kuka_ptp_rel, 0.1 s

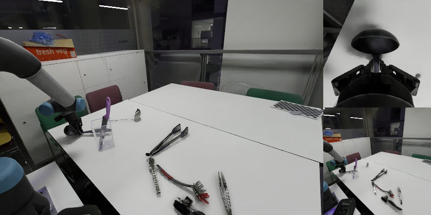R joints -136 -56 107 -141 -102 272, 361 465 29, 15 -15 -98, 74 67 1, 18. Camera 107 -584 587, 65 63 -41, 68 -73 -6

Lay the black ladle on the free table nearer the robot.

GRIP(41.3)
